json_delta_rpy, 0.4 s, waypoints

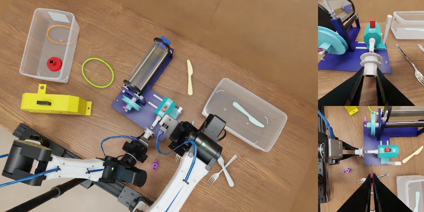R 316 -213 206, 4 43 -90, 99 -10 0, 5. L 254 -127 86, 88 -6 -47, -9 -100 -4, 24. Camera 271 -180 959, 14 8 -99, 49 -87 0

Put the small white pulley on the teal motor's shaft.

{"right": {"grip": 0.00}, "left": {"position": {"x": 4.9, "y": 0.6, "z": -0.2}, "rotation": {"roll": -2.8, "pitch": 1.0, "yaw": -0.4}, "grip": 0.23}}
